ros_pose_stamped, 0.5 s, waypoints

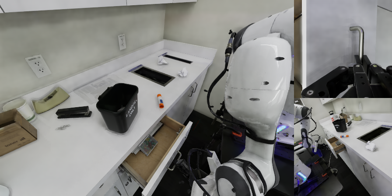R 374 351 -128, 70 -42 -58, -59 11 -80, 9. Camera 394 622 487, 35 -68 -65, -89 -46 0
pose: {position: {x: 0.3741, y: 0.3505, z: -0.1278}, orientation: {x: -0.518, y: 0.722, z: -0.420, w: 0.183}}
gripper: {position: 0.0088}

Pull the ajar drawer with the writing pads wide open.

pose: {position: {x: 0.2926, y: 0.3676, z: -0.1269}, orientation: {x: -0.521, y: 0.727, z: -0.410, w: 0.181}}
gripper: {position: 0.0000}
